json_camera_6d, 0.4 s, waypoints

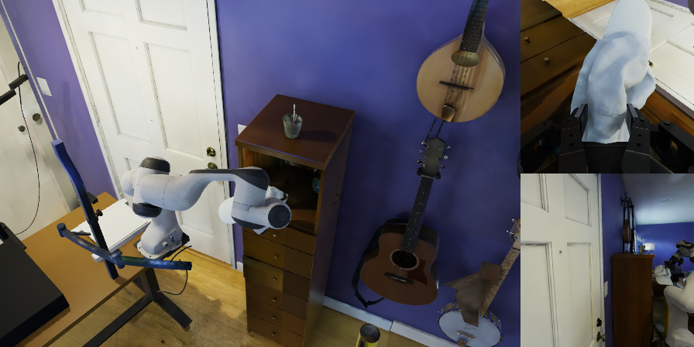R 15 116 1462, -12 -3 99, -67 -73 -11, 43. Camera 856, -1 -77 -64
{"arm": {"position": [0.015, 0.116, 1.462], "rotation": [-0.730, 0.680, -0.071, -0.672, -0.733, -0.106], "gripper": 0.043}}

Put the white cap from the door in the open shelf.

{"arm": {"position": [0.105, 0.100, 1.523], "rotation": [-0.740, 0.670, -0.054, -0.672, -0.738, 0.058], "gripper": 0.004}}
